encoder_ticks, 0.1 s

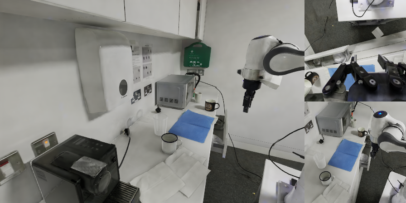R joints -2 -46 -4 -141 -10 96 -3, 307 -67 259, -1 -13 -99, 0 99 -13, 60. Camera 221 785 563, 61 -71 -34, -76 -65 -2
2027,1529,2008,442,1940,3138,2017,60

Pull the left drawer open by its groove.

2003,1597,1859,402,2005,3288,1978,60
